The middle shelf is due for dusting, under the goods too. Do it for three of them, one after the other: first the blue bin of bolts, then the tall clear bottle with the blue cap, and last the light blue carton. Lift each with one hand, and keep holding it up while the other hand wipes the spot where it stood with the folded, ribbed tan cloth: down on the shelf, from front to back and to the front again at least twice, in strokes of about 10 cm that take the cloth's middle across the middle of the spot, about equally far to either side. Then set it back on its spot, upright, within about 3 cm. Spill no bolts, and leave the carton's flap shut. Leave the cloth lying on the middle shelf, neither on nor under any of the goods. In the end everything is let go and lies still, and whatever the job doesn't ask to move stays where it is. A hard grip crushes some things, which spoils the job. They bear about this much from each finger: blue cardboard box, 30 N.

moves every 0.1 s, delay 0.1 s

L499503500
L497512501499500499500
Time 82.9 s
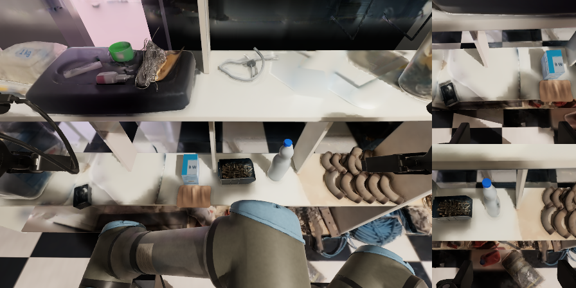C553 R586589304502588547600498500087 L416589304501588547600499499088

L495526503497501499500
L494540505496501499500
L495551509495501499500
L499560513495500499500
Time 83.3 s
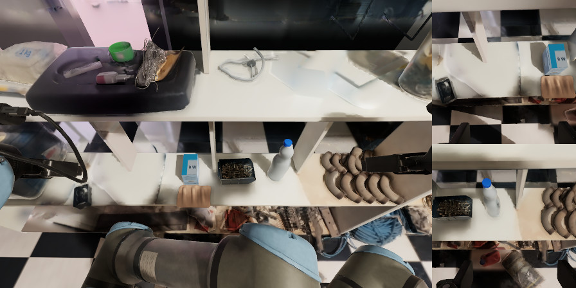C553 R586589304502588547600498500087 L414601306502590543600498498088

L506565516496500500500
L512568517497500501500
L517566516498500501500
L522562514498500501500
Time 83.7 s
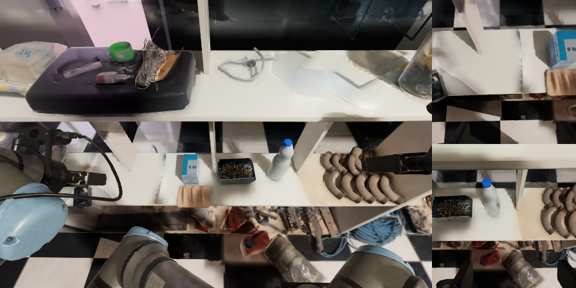C553 R586589304502588547600498500087 L417626312502592539600499498088

L523553510
L520541506499499501500
L513525503
L506512501
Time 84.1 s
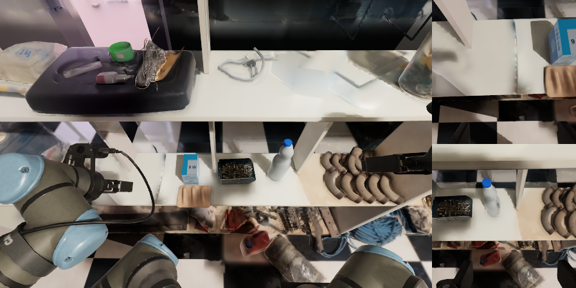C553 R586589304502588547600498500087 L425642314501593538600500499088

L501503500
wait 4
L500500501
L500503505
L501507510
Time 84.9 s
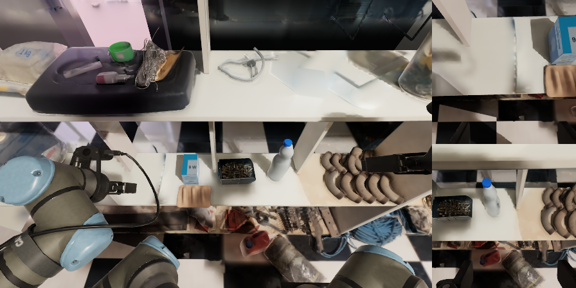C553 R586589304502588547600498500087 L425643315501593538600500499088

L502512516498500499500
L505517521
L508522526497501499500
L513527529
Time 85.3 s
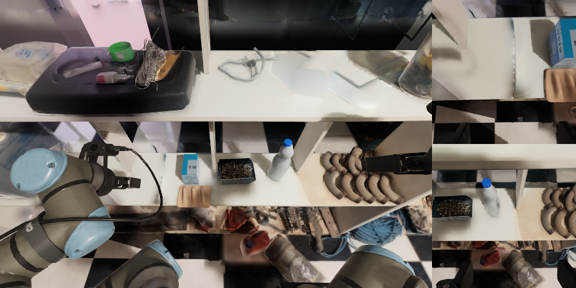C553 R586589304502588547600498500087 L426648322501593536600499499088

L519532530497500500500
L526538530
L533541529498500500500
L539546526
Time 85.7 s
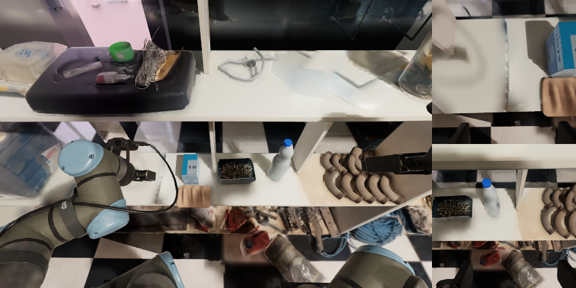C553 R586589304502588547600498500087 L435661333501594534600499499088

L545547521498500500500
L548549514
L550548508499500501500
L549547502
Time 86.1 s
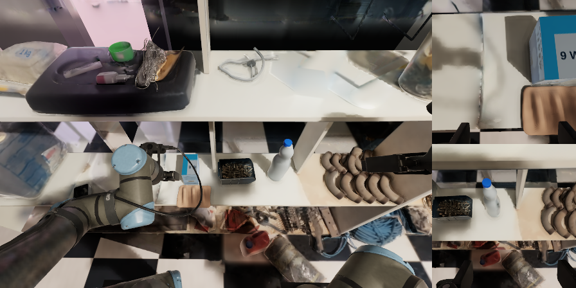C553 R586589304502588547600498500087 L452679339501595532600499499088

L547544497501500501500
L543540493
L537534490
L530528489
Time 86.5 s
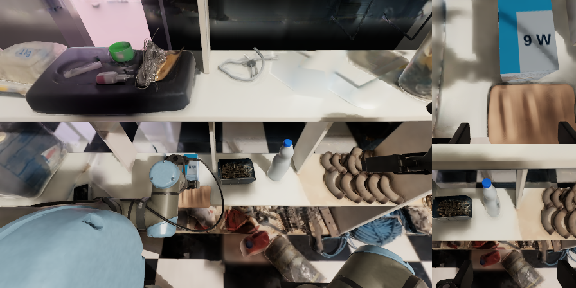C553 R586589304502588547600498500087 L468693337500594533600500499088

L522521491501500500500
L513512494
L505505497
hold
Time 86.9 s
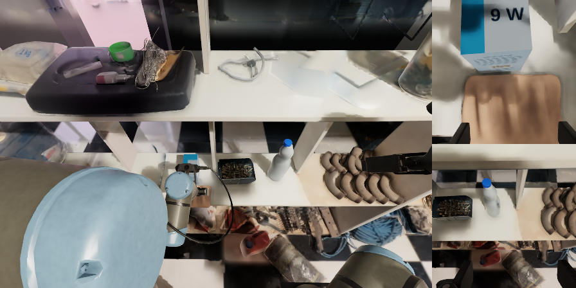C553 R586589304502588547600498500087 L474699335501594534600500499088

hold
hold
hold
L501504503500500500470
L501507505500500500470
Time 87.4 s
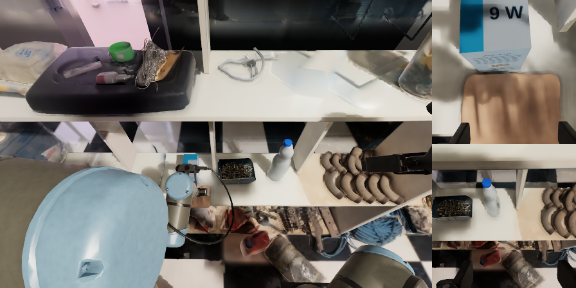C553 R586589304502588547600498500087 L474699335501594534600500499088

L501509506500500500471
L500509506500499500487
L500509506
L501509506
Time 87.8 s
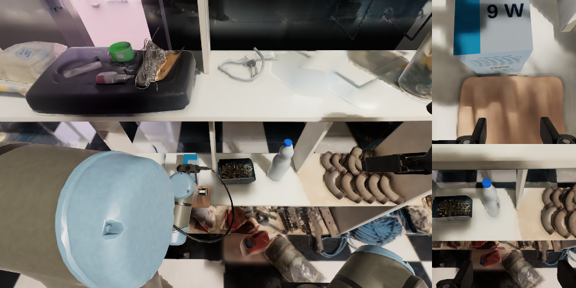C553 R586589304502588547600498500087 L474703337500594533600500500058

L501509506
L501509506
L501509506
L501508506
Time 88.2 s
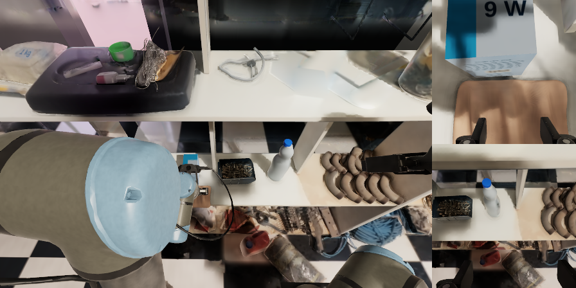C553 R586589304502588547600498500087 L474706338500594533600500500058

L500505504
L500505503
L500506501
L500508501
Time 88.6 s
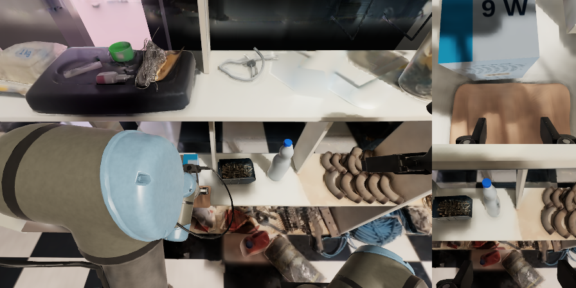C553 R586589304502588547600498500087 L474708339500594533600500500058

L500507501
L500506501
L500505501
L500504501
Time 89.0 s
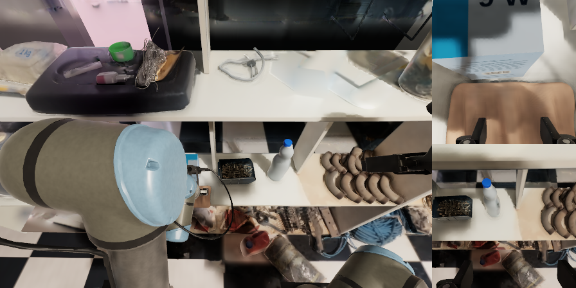C553 R586589304502588547600498500087 L474711340500594533600500500058

L500503501501500500486
L500501501501500500486
L500500501500500500487
hold
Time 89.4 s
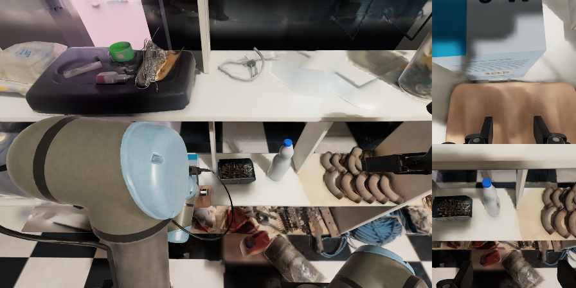C553 R586589304502588547600498500087 L474712340500594534600500500044

hold
hold
hold
hold
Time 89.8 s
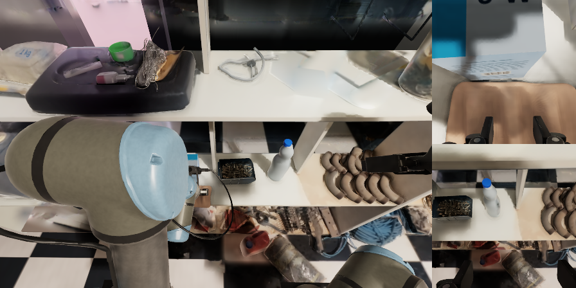C553 R586589304502588547600498500087 L474711340500594534600500500044

hold
hold
L500502500
L500503500
L500504500
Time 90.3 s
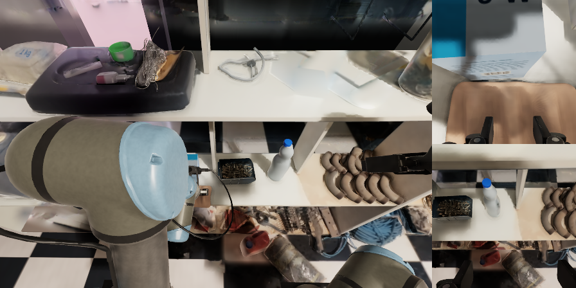C553 R586589304502588547600498500087 L474712340500594534600500500044

L500504500
L500504500
L500503500
L500503500
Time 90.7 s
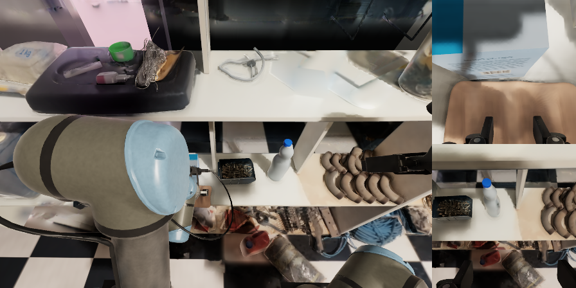C553 R586589304502588547600498500087 L474713340500594534600500500044

L500503500
L500504500
L500503500
L500502500500500500460
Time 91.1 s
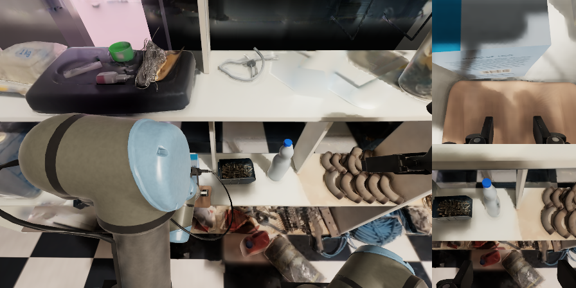C553 R586589304502588547600498500087 L474714340500594534600500500044

L500501500500500500460
L500501500500500500460
L500501500500500500460
L500500500500500500460
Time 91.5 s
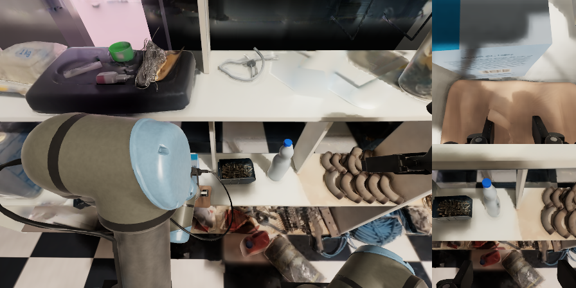C553 R586589304502588547600498500087 L474714340500594534600500500042

L500500500500500500460
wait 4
L500498500
L500495500
L500496500
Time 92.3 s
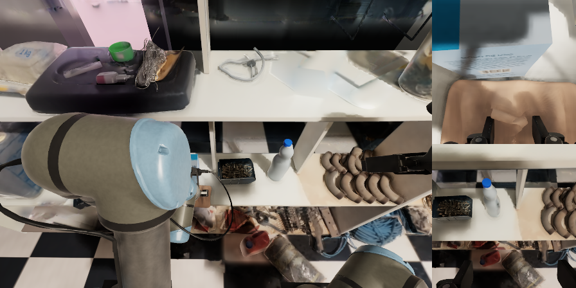C553 R586589304502588547600498500087 L474714340500594534600500500042

L500498500
hold
hold
hold
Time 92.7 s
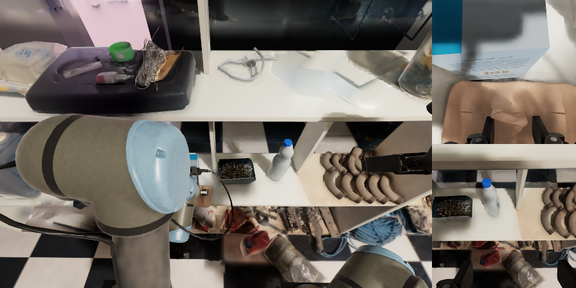C553 R586589304502588547600498500087 L474713340500594534600500500042

R497505503500501500500
R491518509499504502500
R482538517498509504500
R474558523496513505500
R470575524495516506500
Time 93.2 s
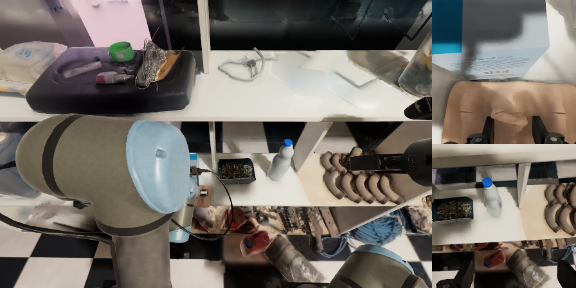C553 R581600309503589545600502490087 L474713340500594534600500500042

R470586521495518506500
R474593514495520506500
R479594508495520505500
R486589501496519504500
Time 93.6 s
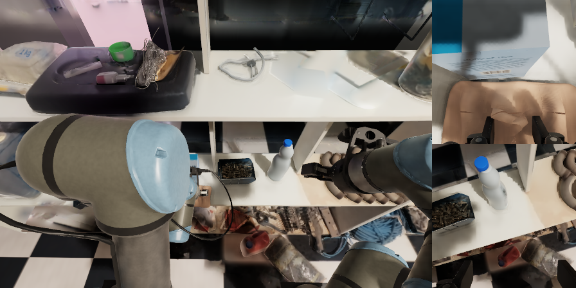C553 R571633315506592538594507466087 L474713340500594534600500500042

R492577496497516504500
R496560494498513503500
R499537495498508502500
R499516497499503500500
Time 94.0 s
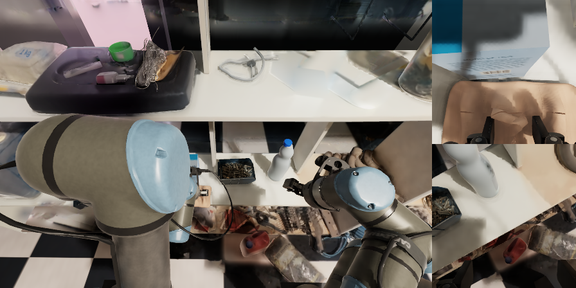C553 R569656313509594534586510450087 L474713340500594534600500500042

R500504499
hold
hold
hold
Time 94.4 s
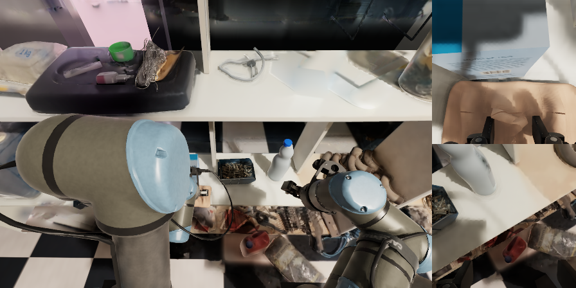C553 R569657313509594534586510450087 L474713340500594534600500500042

R499501501500501500500
R494500504499504502500
R487499509498508503500
R478497515497512505500
R472499521497515506500
R466503526497518507500
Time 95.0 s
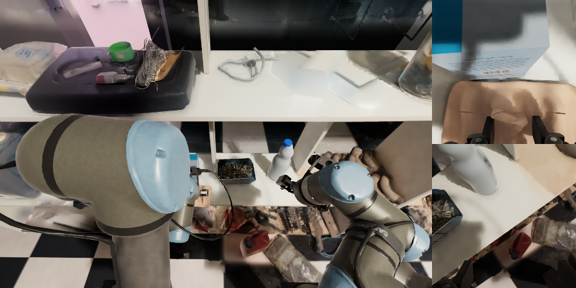C553 R562657318508595530578512439087 L474713340500594534600500500042

R462508531496521508500
R458514535495523508500
R457521538494524508500
R456529539494525508500
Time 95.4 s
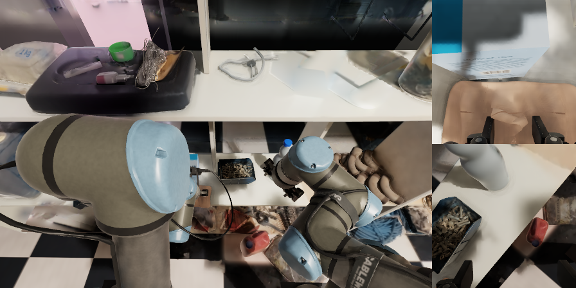C553 R548661330506597522557515419087 L474713340500594534600500500042

R457535540494525508500
R460541538494524507500
R464544536494523506500
R469546532495521505500
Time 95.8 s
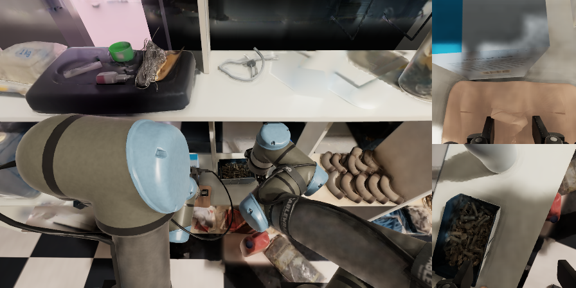C553 R533675343503599513529512405087 L474713340500594534600500500042

R474544527496519504500
R480540521496516504500
R486532515497512503500
R492520510498507502500
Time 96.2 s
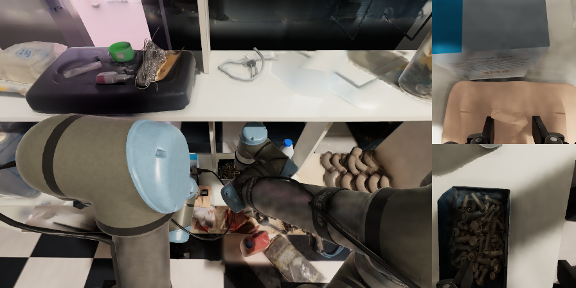C553 R525690351500600508507508401087 L474713340500594534600500500042

R496509505499503500500
R498502502
hold
hold
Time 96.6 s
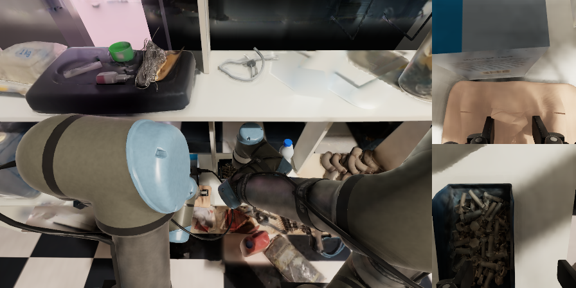C553 R524692353500600507505507400087 L474713340500594534600500500042

hold
R501506500500499500460
R502512501500499500460
R502516501500498500460
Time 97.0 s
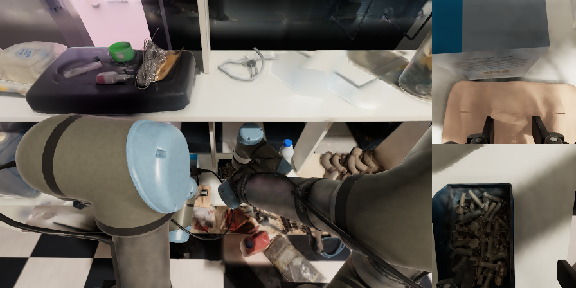C553 R524694353500600507506507400071 L474713340500594534600500500042

R502513500500499500460
R502513500500499500474
R501514500500500500483
R501517501500500500494
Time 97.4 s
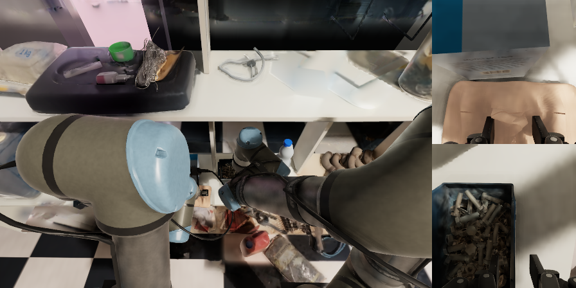C553 R525699353500600507507507400030 L474713340500594534600500500042

R501513500
R501511501
R501510500
R501509501
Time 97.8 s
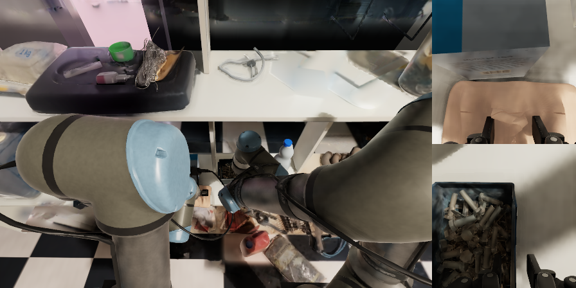C553 R525703353500600507507507400030 L474713340500594534600500500042

R501506500
R501502500500500500470
R500501500500500500470
R500501500500500500470
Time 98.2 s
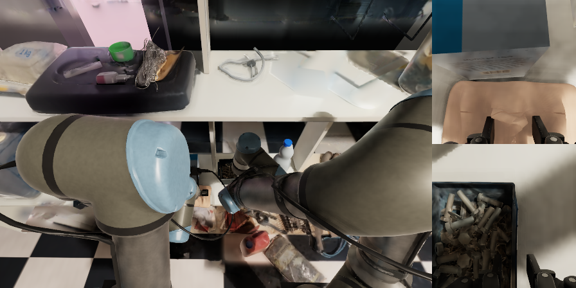C553 R525705353500600507507507400014 L474713340500594534600500500042

R500501500500500500486
hold
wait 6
R501494498
R502487496
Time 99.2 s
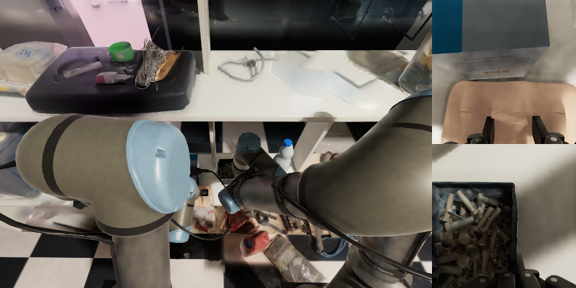C553 R525705353500600507507507400003 L474713340500594534600500500042

R503486490501502500497
R503490488
R503495485501503501497
R503494487502502501497
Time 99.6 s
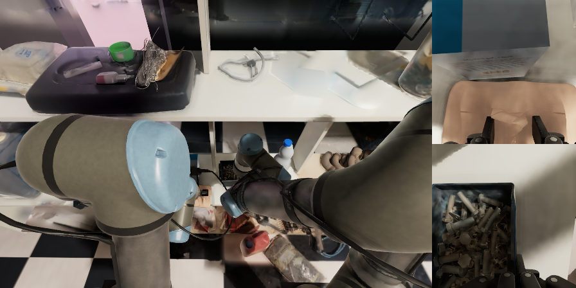C553 R526701349501600507505507400003 L474713340500594534600500500042

R502494486502503501497
R503494486
R503494486501502500497
R503495486502502500497
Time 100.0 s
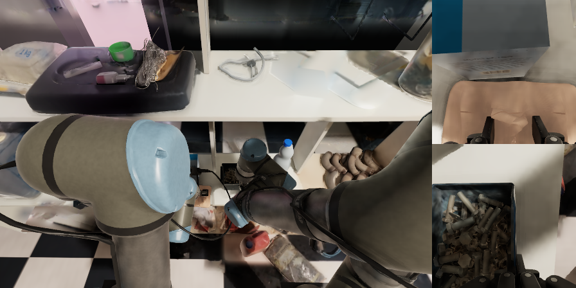C553 R528700343500600508502508400003 L474713340500594534600500500042

R502496491
R503496491501502501497
R504495491501502501497
R505494486501503500497
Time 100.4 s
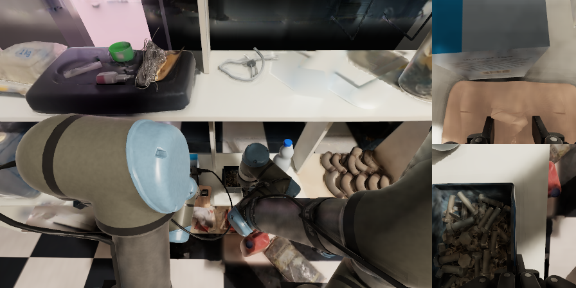C553 R529699339501600509499509400003 L474713340500594534600500500042

R505495486502503500497
R503496491
R505496492
R506495492501502501497
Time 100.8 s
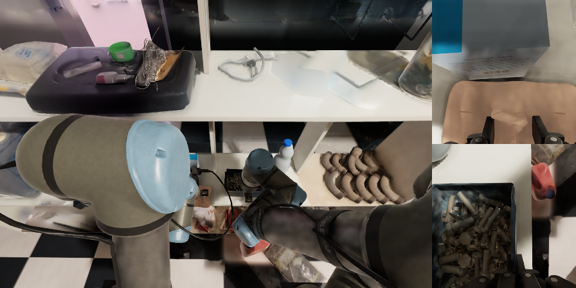C553 R531698335501599511496511401003 L474713340500594534600500500042

R509495489501503500497
R510496489501504500497
R506496493
R508496494501503501497
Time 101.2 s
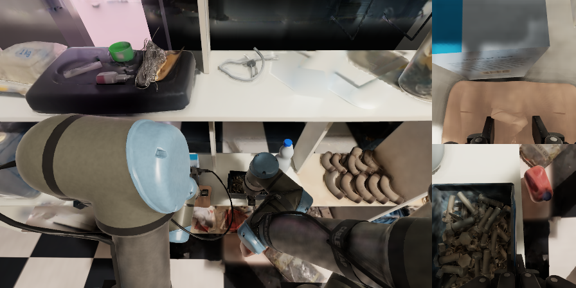C553 R535697331502599511492511401003 L474713340500594534600500500042

R510496495501503500497
R514496493501504500497
R514496493501504500497
R510497495
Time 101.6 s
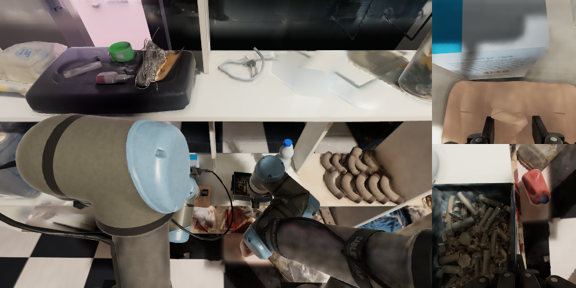C553 R539696328502599512488512401003 L474713340500594534600500500042

R510497497501503501497
R512497498500503500497
R516496496500504500497
R515496496500504500497
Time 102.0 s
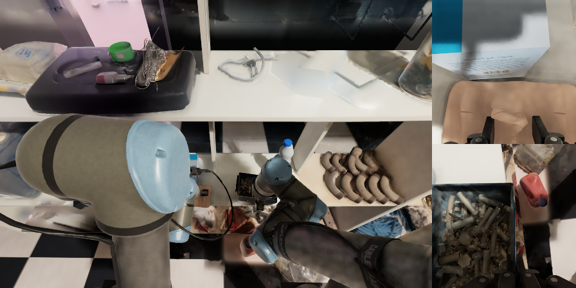C553 R543695327503599511485512402003 L474713340500594534600500500042

R511497497501503501497
R511497498501503501497
R512497498501503501497
R515496497500504500497
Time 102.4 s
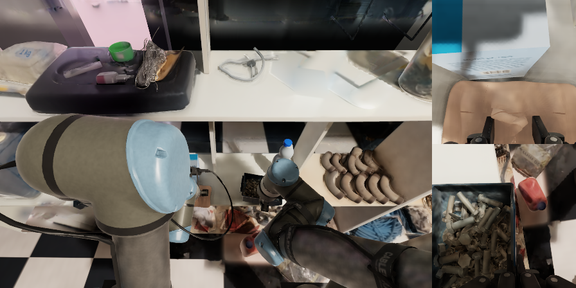C553 R548694325503599512481512403003 L474713340500594534600500500042

R516497496500504500497
R511497498
R512497498501503500497
R512497498501503500497
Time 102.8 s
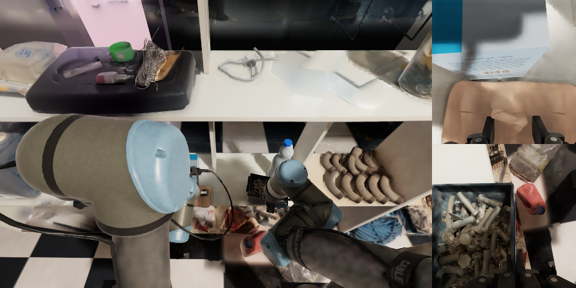C553 R552694324503599511477512403004 L474713340500594534600500500042

R516497496500504500497
R515497497500504501497
R510497498
R510497498501502500497
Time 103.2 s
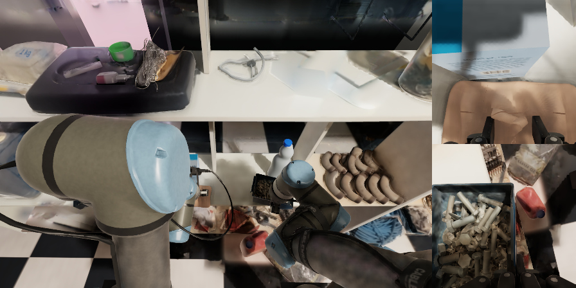C553 R557693323504599511473512405004 L474713340500594534600500500042

R509497498501502500496
R511497498500503500497
R510498498
R509498498500502500496
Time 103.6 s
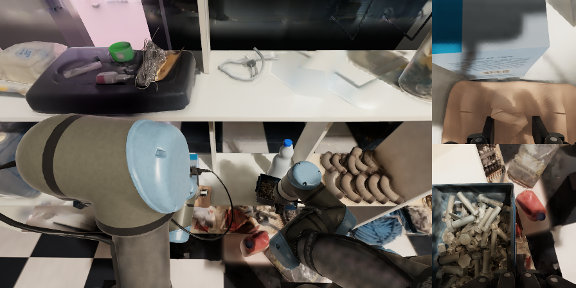C553 R561693321504599511470511405004 L474713340500594534600500500042

R507498499
R507498499501502500496
R506498499
R505498500501502500496
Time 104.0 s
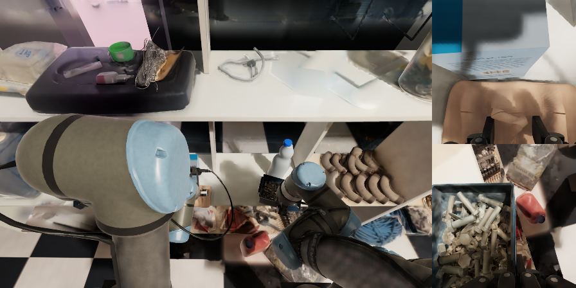C553 R563692321505599511468512406004 L474713340500594534600500500042

R505499499
R505499499500502500496
R505498499
R504498500
